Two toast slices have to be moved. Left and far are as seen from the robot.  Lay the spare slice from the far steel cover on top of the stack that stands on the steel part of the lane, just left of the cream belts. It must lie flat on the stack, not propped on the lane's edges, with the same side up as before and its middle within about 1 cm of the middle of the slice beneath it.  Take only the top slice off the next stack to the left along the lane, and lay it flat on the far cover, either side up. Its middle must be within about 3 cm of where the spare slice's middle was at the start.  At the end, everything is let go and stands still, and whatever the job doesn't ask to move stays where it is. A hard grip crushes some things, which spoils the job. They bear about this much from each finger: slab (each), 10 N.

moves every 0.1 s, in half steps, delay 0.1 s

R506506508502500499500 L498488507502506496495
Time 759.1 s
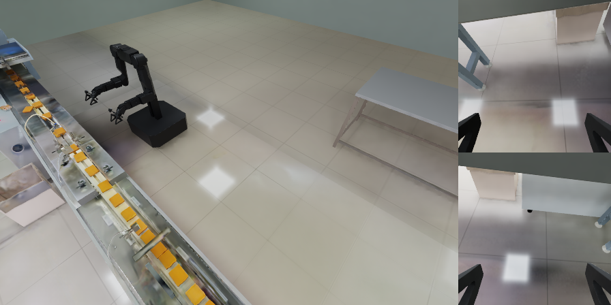C546 R103848771441553440424487564099e173826866 L204850685453555431425516564099e285826770

R514510517503500497500 L496474514501514492495
R522516526506500495500 L494444518498524488495
R527516529506500495500 L497430521497530484500
R527512529505500496500 L495420522496534483500
R527514532505500496500 L491422526497536484500
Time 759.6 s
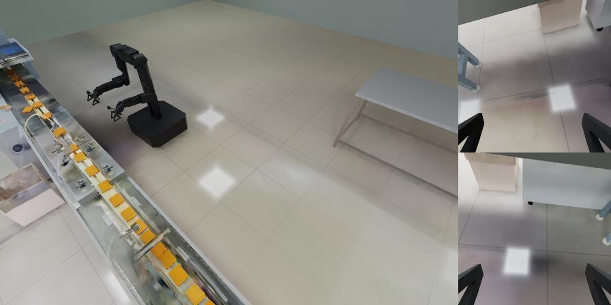C546 R107851775443558442424488563099e176826870 L203844692448564444440519577093e289824766

R531518537506500495500 L487418519495534485500
R531518539508500494500 L489420518496534483500
R532518541508500494500 L488424520496534483500
R532516541508500494500 L491428521497534484500
R533518542508500494500 L494432521497534484500
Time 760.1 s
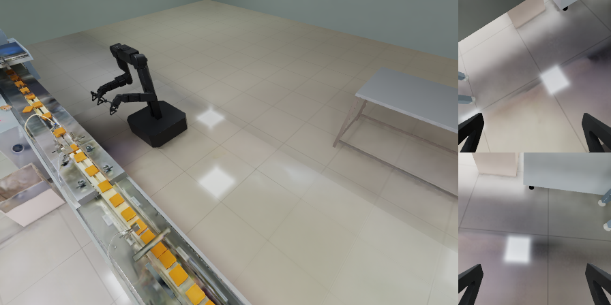C546 R114856783446564446423488562099e181827876 L201830699444574461467523592093e293818754

R532518544508500494500 L494434518496532483500
R533520545508500494500 L493434519497532481500
R533520545508500494500 L491434521496534483500e504430412
R536520545506500492500 L493438519496534483500e510418407
R535520544506500492500 L506444516495534478500
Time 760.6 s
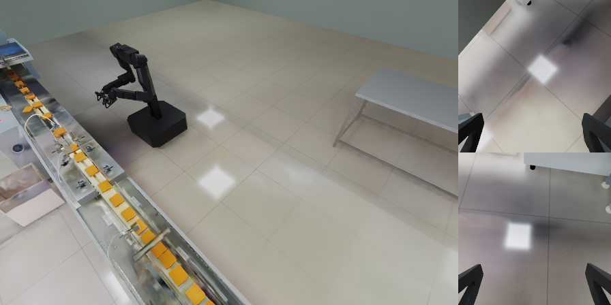C546 R124863795450572451422488562099e188825885 L198814708447583484503521598093e292805735

R533520545508500494500 L497442521499532480500
R532518544508500494500 L491446523499532480500e499382409
R532518541508500494500 L502446514495532478500e503356405
R530518538508500494500 L509446508495530475500
R528516536508500494500 L504450517499530477500
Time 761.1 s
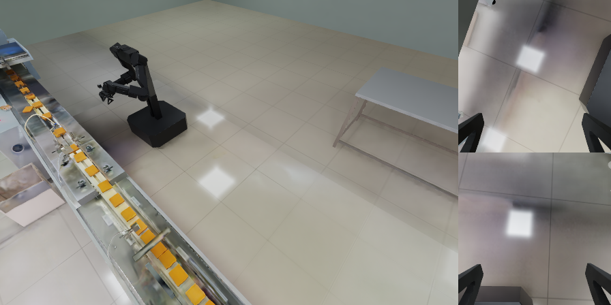C546 R132869805455578457421489561099e194823892 L197799715458591501536516592093e291780715

R528514536506500495500 L497452518500530479500
R524512532505500496500 L503454510497526479500e475368458
R518510527505500496500 L504458502497520481500e477384470
R511506519503500497500 L506468500497516484500
R507502515502500499500 L504480499498512488500
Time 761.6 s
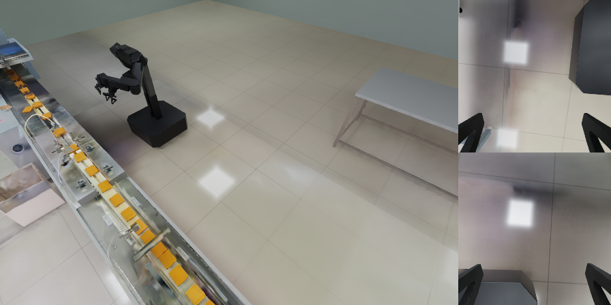C546 R138873812459582461421489560099e198821897 L195785722474596512561507579093e283752704

R508502512 L501488504499510490500e484444493
R505500509502500499500 L500486503498508491500e485444495
R504500507 L500484500498506494500
R502498506 L498490501500506494500
R505500509 L497492505502506493500e483456499
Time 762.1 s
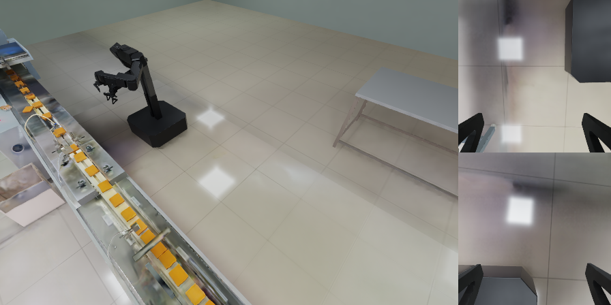C546 R139874813460583462421489560099e199820898 L196780724480597513568504574093e281741703

R505500509502500499500 L492490506500506494500e480444498
R504500507 L497484500495506494500
R501498504 L497496503
R500498503 L497506503
R500498503 L497506500
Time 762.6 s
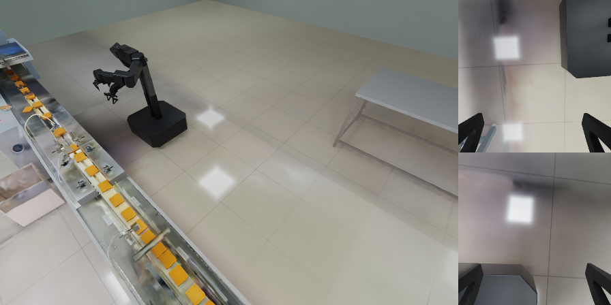C546 R140875815460584463421489560099e199820898 L196777725484598515571501570093e278733702

R500496503 L497506500
R500498503 L498506501
L498506501
L500504500
hold
hold
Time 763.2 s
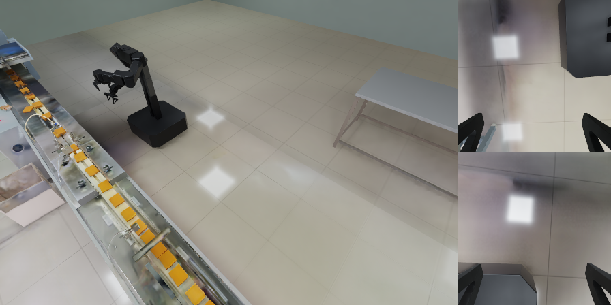C546 R140875815460584463421489560099e199820899 L195778725485598515571500570093e278733702

hold
B505499499
B510498497
B515497496
B518496494
B520496494
B520495493
B520495493
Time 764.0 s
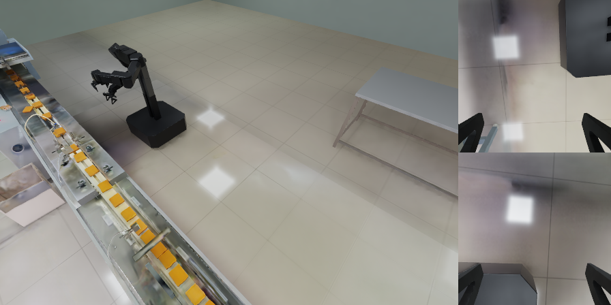C546 R137875813460584463421489561099e196820897 L191778723485598515572500569093e273733699

B520495493
B520495493
B520496494
B520496494
B520496494
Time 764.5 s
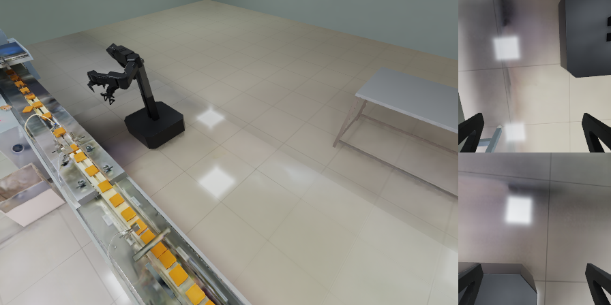C546 R132875811459584464422489562099e192820894 L184778720486598515573500568093e266733695

B519495493
B519495493
B519495493
B520495493
B520495494
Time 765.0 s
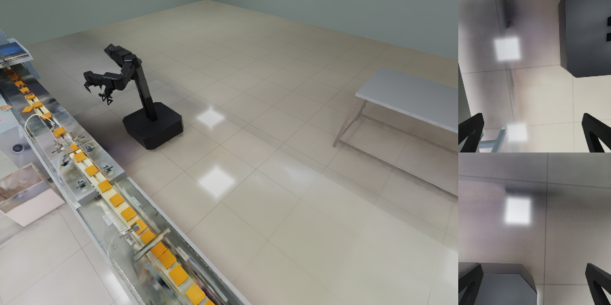C546 R126875810459584464423489563099e188820891 L177778717486598515574500567093e258733691

B520495494
B520495494
B520496493
B520496493
B520496493
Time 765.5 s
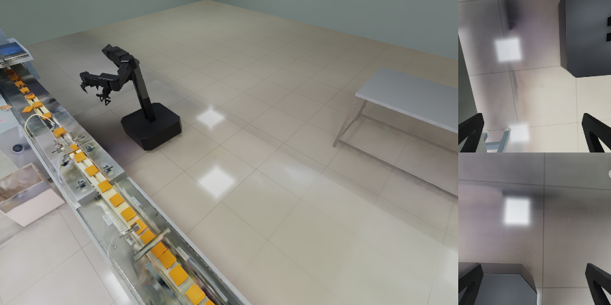C546 R121875808458584465424489565099e184820888 L170778715486598516575500566093e251733687

B520495493
B520495493
B520495494
B520495494
B520495493
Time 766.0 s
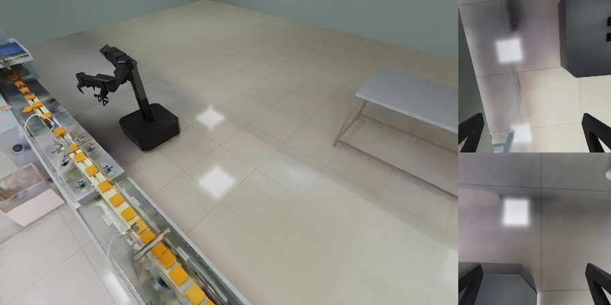C546 R115875806458584466426489566099e180820885 L163778712486598516577500564093e243733683

B520496493
B520496493
B520496493
B520495494
B519495494
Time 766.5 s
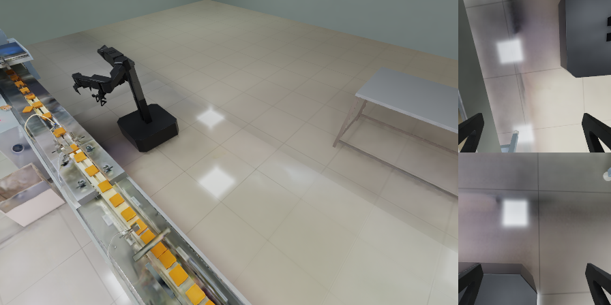C546 R110875805457584467427489567099e176820883 L156778710487598516578500563093e236733680

B519495493
B519495493
B520495493
B520495493
B520496494
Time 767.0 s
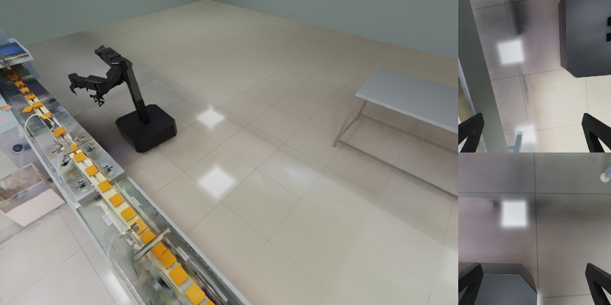C546 R105875804456584467428489568099e172820881 L150778708487598516579500562093e229733677

B520496494
B520496493
B520495493
B520495493
B520495493
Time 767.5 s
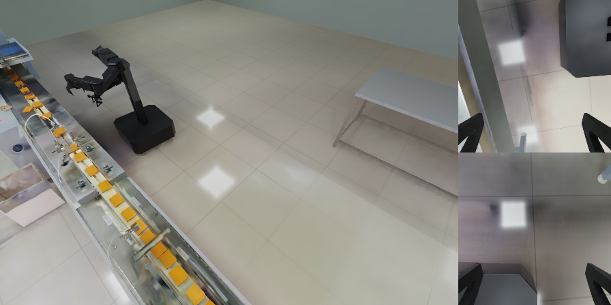C546 R099875802456584468429489570099e168820878 L142778706487598516580500560093e220733673

B520495494
B520496494
B520496494
B520496493
B520495493
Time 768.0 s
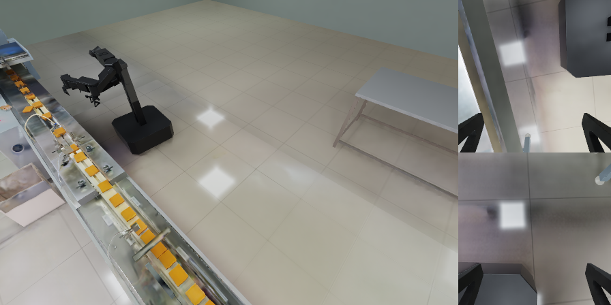C546 R094875801455584469430489571099e164820876 L135778704488598517581500559093e213733670

B520495493
B520495493
B520495494
B520496493
B520496493
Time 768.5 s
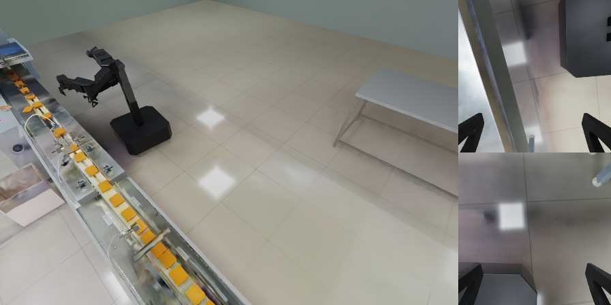C546 R088875800455584470431489572099e159820873 L127778702488598517582500558093e205733666

B520496493
B520495493
B520495494
B520495494
B520495493
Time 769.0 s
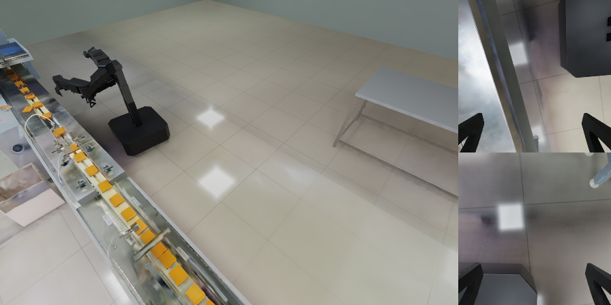C546 R082875799454584470433489573099e155820871 L120778700488598517583500556093e197733663

B520496493
B520496493
B520496493
B520495494
B520495494
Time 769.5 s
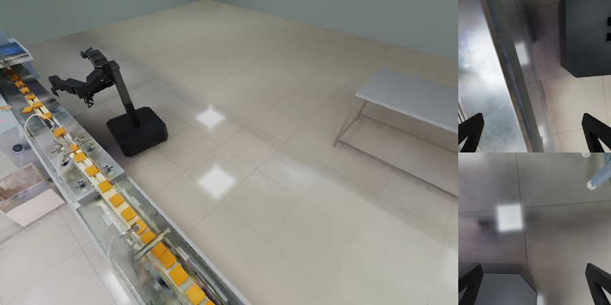C546 R076875798454584471434489574099e150820868 L113778699488598517584500555093e189733660

B520495494
B520495493
B520496493
B520496493
B520496493
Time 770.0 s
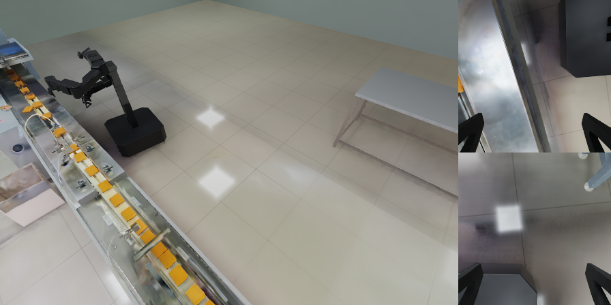C546 R071875797453584472435489575099e146820866 L105778697489598517585500553093e181733658

B520496493
B520495493
B520495494
B520495494
B520495494
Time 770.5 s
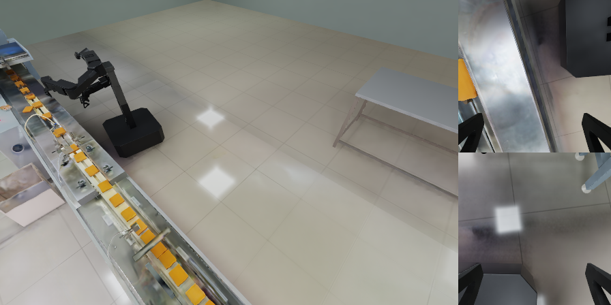C546 R066875796453584473436489576099e142820865 L099778696489598518585500552093e173733655

B520496493
B520496493
B520496493
B520496493
B520495494
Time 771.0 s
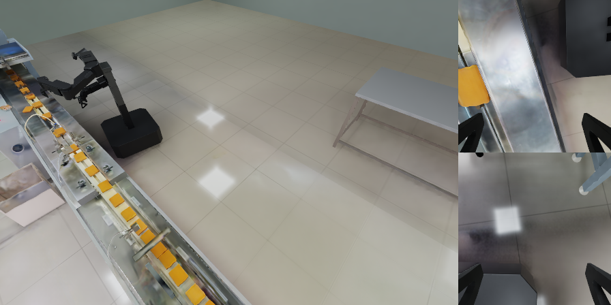C546 R059875795452584473438489578099e137820862 L091778695489598518586500550093e165733653

B520495493
B520495493
B520495493
B520496493
B520496494
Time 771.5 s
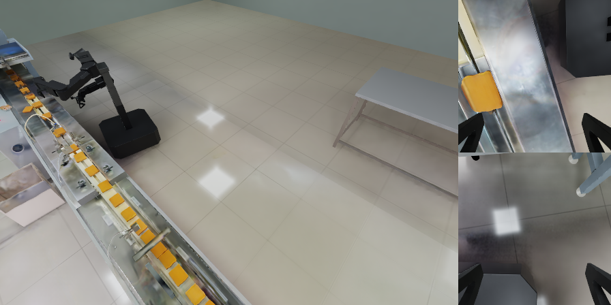C546 R054875795452584474439489579099e132820861 L083778694490598518587500549093e156733650

B520496494
B520496494
B520495493
B520495493
B520495493
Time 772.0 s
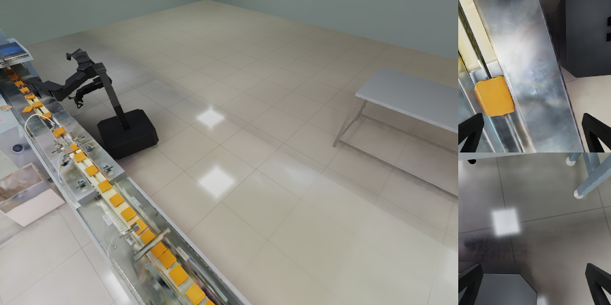C546 R048875794452584475440489580099e128820859 L076778693490598518588500547093e148733648

B520496493
B520496494
B520496494
B520496493
B520496493
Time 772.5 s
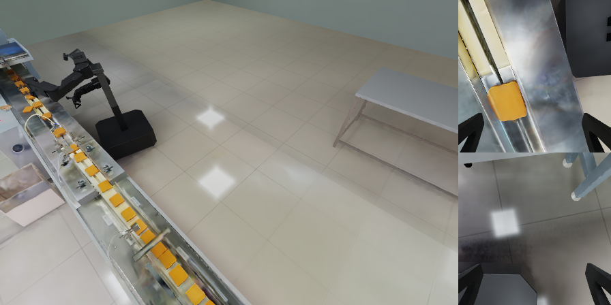C546 R043875794451584476442489581099e124820857 L069778692490598518589500546093e141733646

B520495493
B520495493
B520495494
B520496494
B520496494
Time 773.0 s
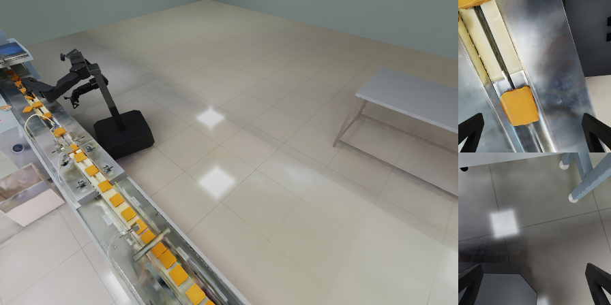C546 R037875794451584477443489582099e118820855 L061778691491598519590500544093e132733644

B520496493
B520496493
B520495493
B520495493
B520495493
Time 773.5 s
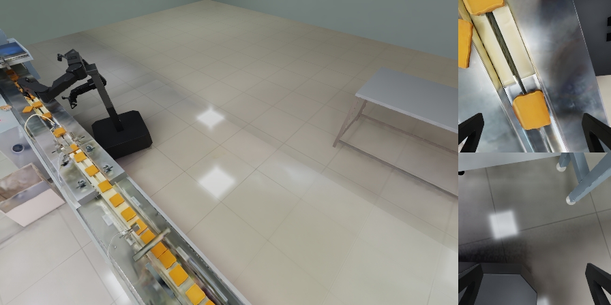C546 R031875794450584478445489583099e114820854 L053778691491598519590500543093e124733642

B515497495
B510498497
B506499499
hold
hold
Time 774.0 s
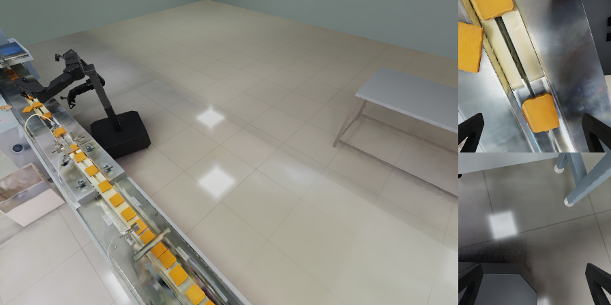C546 R027875793450584478446489583099e111820853 L049778690491598519591500542093e118733641

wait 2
L484510500500504500500
L469518501498506499500
L446530501497508498500e441484522
L438542503498510496500e430480529
L439536493493506496500
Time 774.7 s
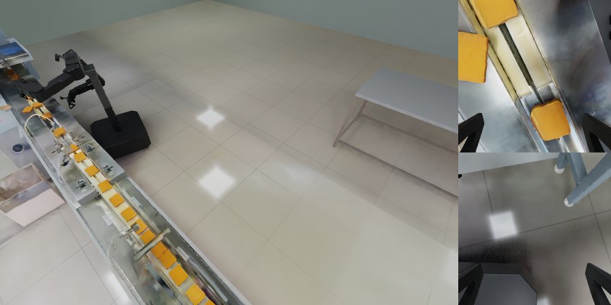C546 R027875793450584478445489583099e111820853 L042783691493598519593500536093e111733644

L434528494494506499500
L433536496495508497500e430488538
L432542498495508497500e427486543
L434540490490508497500
L431530492496506500500
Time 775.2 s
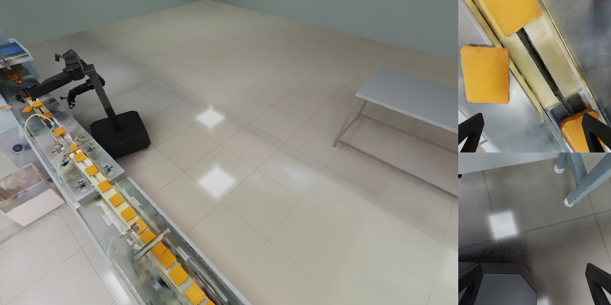C546 R027875793450584478445489583099e111820853 L029792691497599515596499527093e096731652

L437534494497504498500
L459528499e457502535
L469526498500498500500e469502526
L476524489494500499500
L476520498
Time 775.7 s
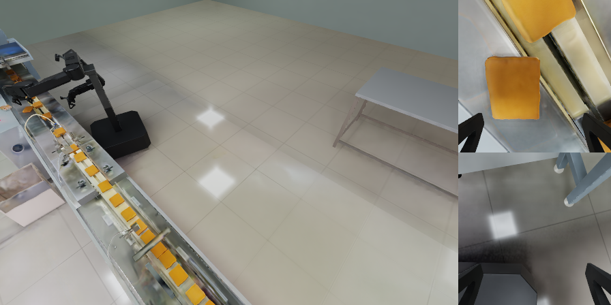C546 R027875793450584478446489583099e111820853 L016799691497599512598500522093e083733661

L480522502498502499500
L486524504
L486518504
L485512505
L485510505
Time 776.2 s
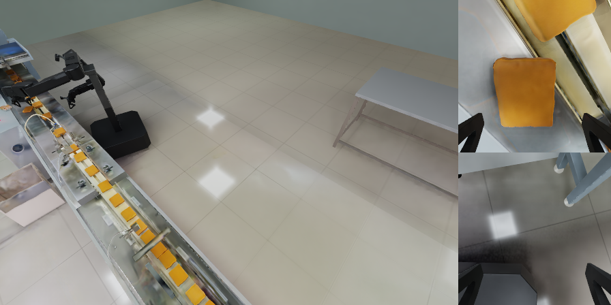C546 R027875793450584478446489583099e111820853 L012803690498599510598499521093e079735665

L487512506
L487512506
L493508505
L497502505
L497500505
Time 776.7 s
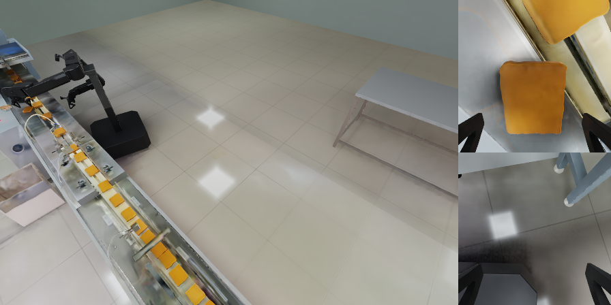C546 R027875793450584478446489583099e111820853 L010805690498599511598499521093e077737667

L497500505
L497500505
L497500505
L500502504
hold
hold
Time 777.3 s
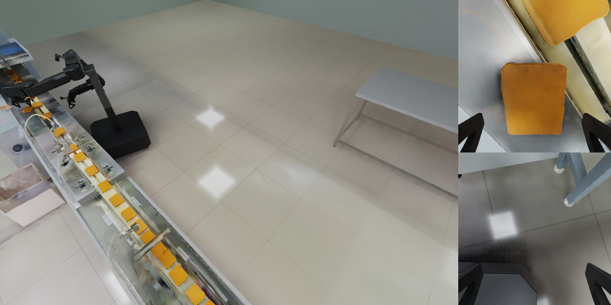C546 R027875793450584478446489583099e111820853 L010805690498599511598499521093e077737667

hold
hold
L499504502
L499510502
L501518503
L502522501
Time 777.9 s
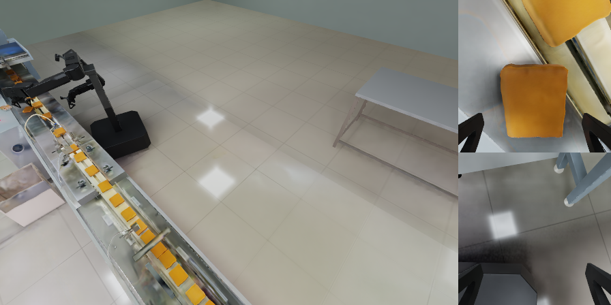C546 R027875793450584478446489583099e111820853 L010806691498599511598500521093e077738667

L502522501
L500522500
L498518499
L498516499
L499510497
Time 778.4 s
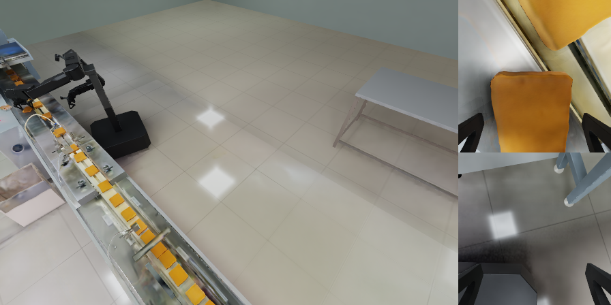C546 R027875793450584478446489583099e111820853 L010812691498599511598500521093e077742667

L499506497
L499502497499500502495
L499500497499500502495e500490500
L502500501500500500495e500490500
L506500494497500498495
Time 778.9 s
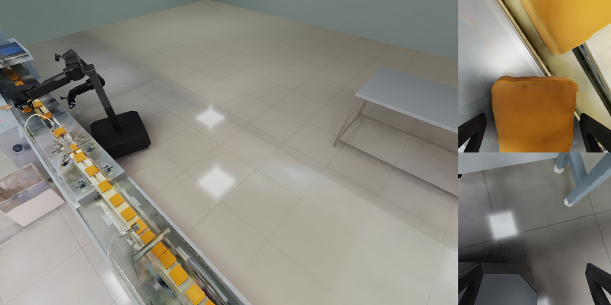C546 R027875793450584478446489583099e111820853 L010813692497599513598500521088e076742667

L498494499500500500495
L499496497499500502495
L499498497499500502495
L501500498500500500495
L503502495498500499495
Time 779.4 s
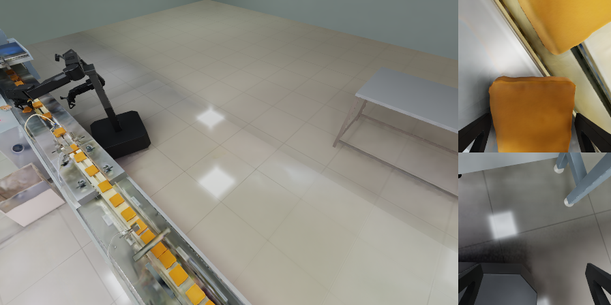C546 R027875793450584478446489583099e111820853 L010813692498599512598500521079e076742667

L501500494500498500495
L500500496500498500495
L500500496500500500495
L499500497500500500495
L499500497500500500495
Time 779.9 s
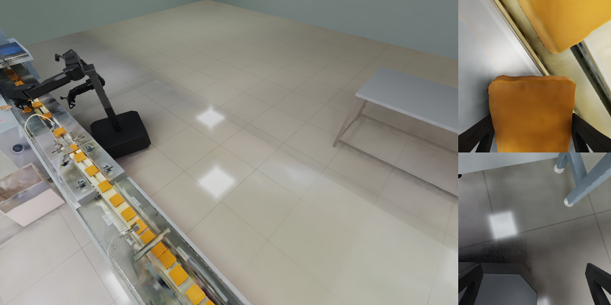C546 R027875793450584478446489583099e111820853 L010813692498599511598500520069e076742667

hold
hold
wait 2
L498488499
L500476500
L508456498500496500500
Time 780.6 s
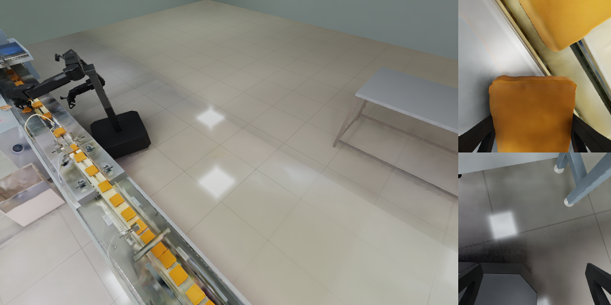C546 R027875793450584478446489583099e111820853 L010812691498599511598500521068e077741667

L519446490500494500500
L548466477497490501500
L567490472498484499500
L582508478502486497500
L581510484502486497500
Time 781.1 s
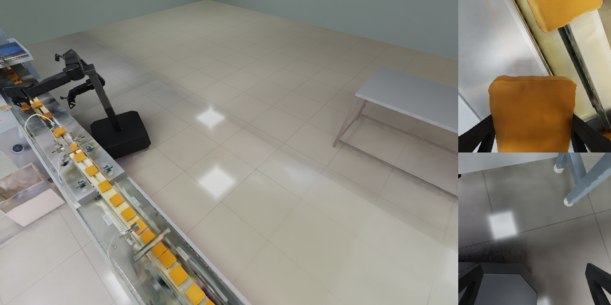C546 R027875794450584478446489583099e111820853 L016803686495599510594501533068e085734659

L582508489504486498500
L580510488501488498500
L583510488502486497500
L584510490505486496500
L582512489505486496500
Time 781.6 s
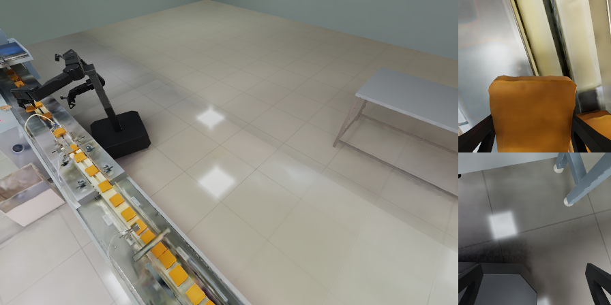C546 R027875794450584478446489583099e111820853 L032802680493599508587502549068e103733647

L584512486502484497500
L585512489502484497500e575492474
L582512489505484496500e572490479
L580512486502484497500
L568506486502484501500
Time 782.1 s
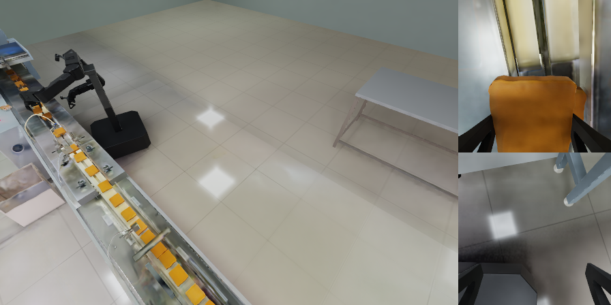C546 R027875794450584478446489583099e111820853 L050805673493599508577500564068e120733641

L565510491503488499500
L549512498502494497500
L529526505
L517536510
L517540510502500497500
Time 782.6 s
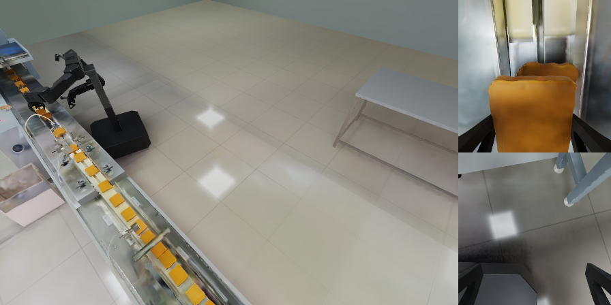C546 R027875794450584478446489583099e111820853 L059806670491599507571502570068e131732638

L515532506
L514526508
L512524507
L513526505502498497500
L513526505
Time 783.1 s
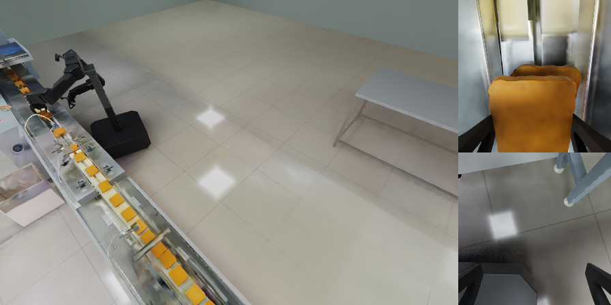C546 R027875794450584478446489583099e111820853 L060811670491599507571502571068e131735638

L513524505
L513518505
L510512506
L509510505
L509510505
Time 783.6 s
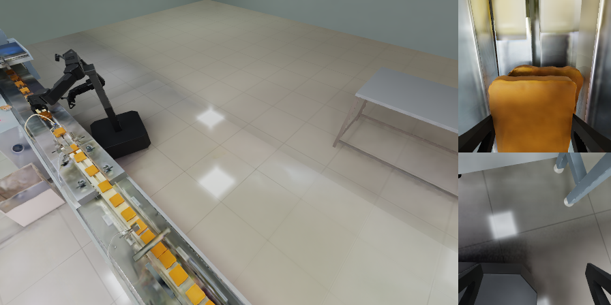C546 R027875794450584478446489583099e111820853 L060813670491599507570501571068e131736638

L509508505
L509508505
L507508504
L506504501
L503502502
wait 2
L501504503
L499506506
L500504504501500498512
